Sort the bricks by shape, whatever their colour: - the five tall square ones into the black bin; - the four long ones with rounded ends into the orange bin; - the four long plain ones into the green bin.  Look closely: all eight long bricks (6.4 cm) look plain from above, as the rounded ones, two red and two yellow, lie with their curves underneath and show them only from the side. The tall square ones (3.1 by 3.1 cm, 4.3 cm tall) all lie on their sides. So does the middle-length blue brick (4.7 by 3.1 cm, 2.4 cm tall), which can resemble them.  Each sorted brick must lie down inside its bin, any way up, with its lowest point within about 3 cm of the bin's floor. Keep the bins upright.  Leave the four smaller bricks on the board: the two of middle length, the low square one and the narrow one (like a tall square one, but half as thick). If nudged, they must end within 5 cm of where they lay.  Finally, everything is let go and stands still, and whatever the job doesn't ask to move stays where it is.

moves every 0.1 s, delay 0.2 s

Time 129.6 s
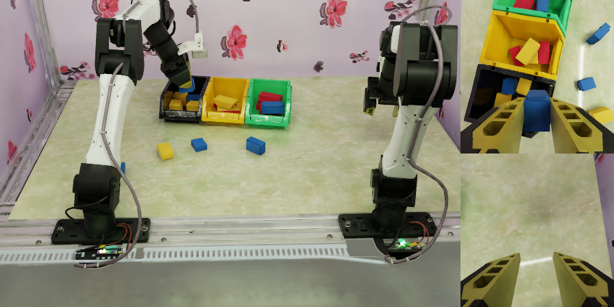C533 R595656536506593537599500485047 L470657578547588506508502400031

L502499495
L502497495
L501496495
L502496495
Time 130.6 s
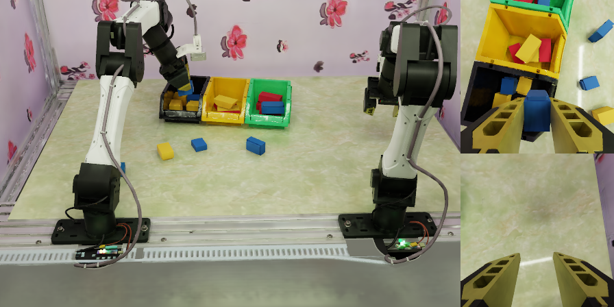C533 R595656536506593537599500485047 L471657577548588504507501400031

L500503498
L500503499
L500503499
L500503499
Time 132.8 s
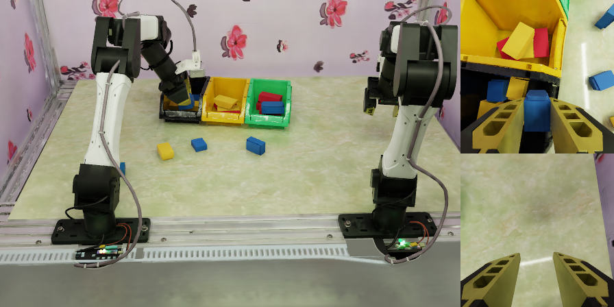C533 R595656536506593537599500485047 L471670576550586505501506400031

L498499508504500501490
L499498507504500501490
L499498507504500501490
L499498506503500501490
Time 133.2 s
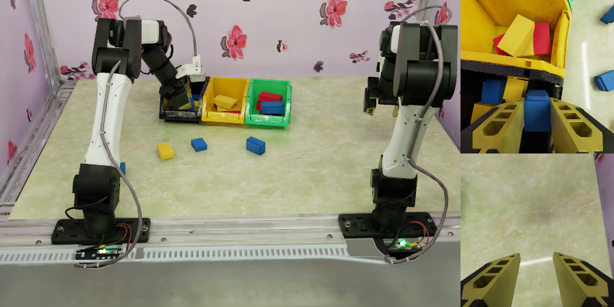C533 R595656536506593537599500485047 L471671576550586506501506400031

L499499505
L498499503502500501514
L498499503501500501511
L498488501501500501508
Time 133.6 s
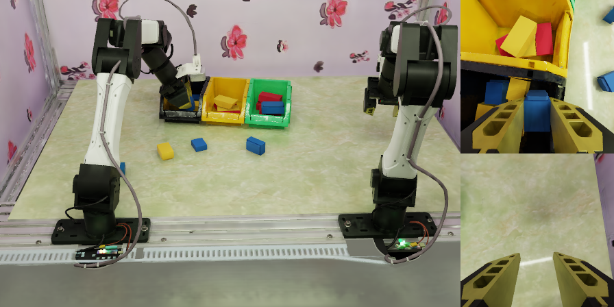C533 R595656536506593537599500485047 L471671577551586507500508400033

L499477499
L498463494499499501500
L498453486496500501500
L498449482494500501500
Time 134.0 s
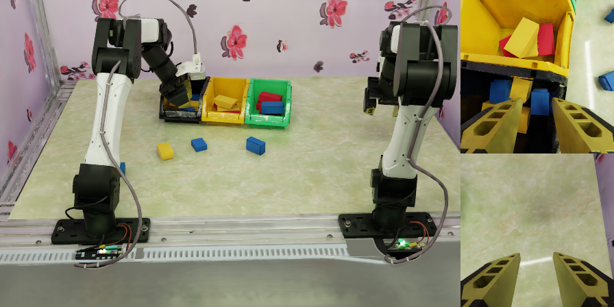C533 R595656536506593537599500485047 L471667579550586509500510401042

L498447481494501501500
L493447476499502500500
L489451470502503500500
L477468455503503500500
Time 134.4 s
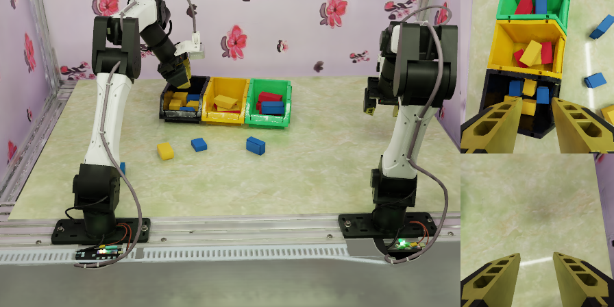C533 R595656536506593537599500485047 L471651578550586511499513401042

L467470448508502500500
L461478443508500499500
L463486449509499499500
L472504461505499499500
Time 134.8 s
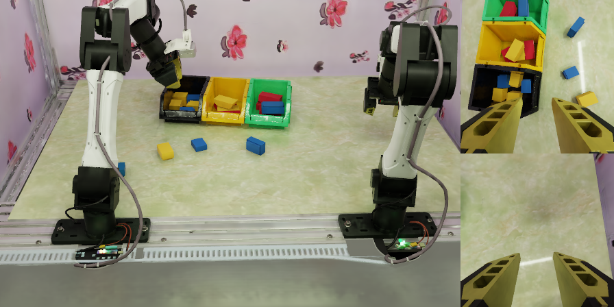C533 R595656536506593537599500485047 L460647559549587509498511401042

L480519468500499499500
L489518481499499498500
L494510488499499498500
L498497494
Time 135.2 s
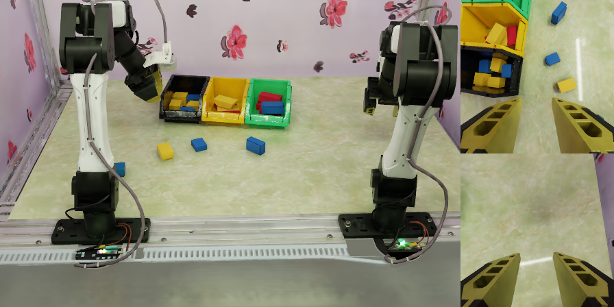C533 R595656536506593537599500485047 L453654548548588506500507400042

L500491497503500498500
L500490496503500498500
L500489496503500498500
L500489496502499498500
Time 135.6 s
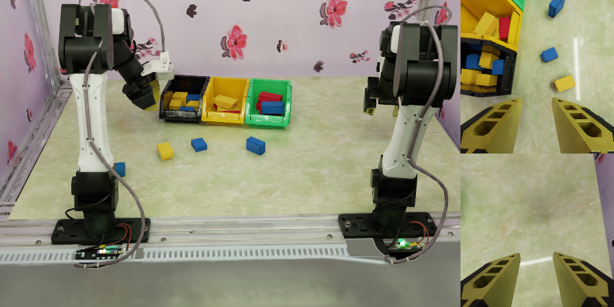C533 R595656536506593537599500485047 L452656548548588506500507400042

L500489495
L501490496
L502493496
L502496497
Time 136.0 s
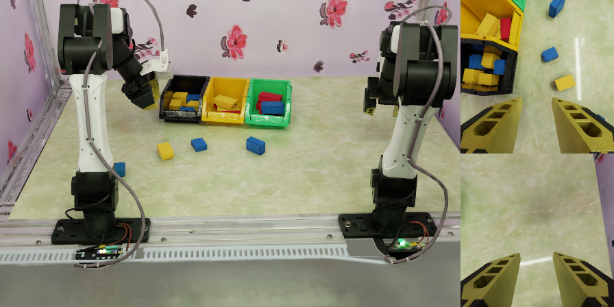C533 R595656536506593537599500485047 L452654548548587508500509400042

L502500497
L501501498
L501501498
hold
